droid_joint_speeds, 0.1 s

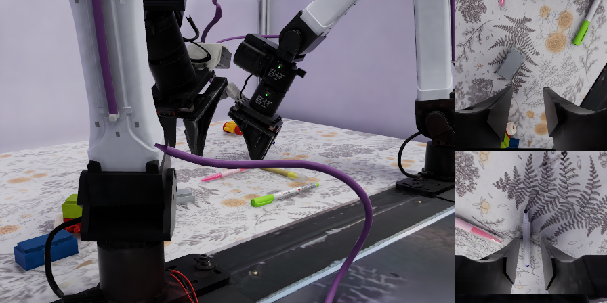R joints 26 98 53 -18 -4 -6, 312 -144 17, 38 26 -89, 55 -83 -1, 32. L joints -40 73 49 -41 14 25, 191 112 98, 18 -46 -87, -93 -36 0, 42. Camera -381 498 258, 75 -62 -24, -63 -77 0

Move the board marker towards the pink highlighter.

[0.00, 0.00, 0.00, 0.00, 0.00, 0.00, 0.62, 0.00, 0.00, 0.00, 0.00, 0.00, 0.00, 0.49]
